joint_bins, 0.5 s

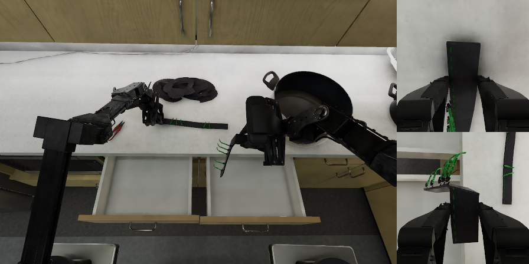R joints 14 -9 35 -145 -48 78, 326 -128 296, 22 49 -85, 97 0 25, 27. L joints -11 65 -36 -13 58 -92, 546 151 20, 0 -20 -98, 100 -1 0, 27. Camera 97 -4 766, 46 -1 -89, 1 -100 1

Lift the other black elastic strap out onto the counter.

129 128 127 124 127 132 49 128 127 129 128 127 128 52
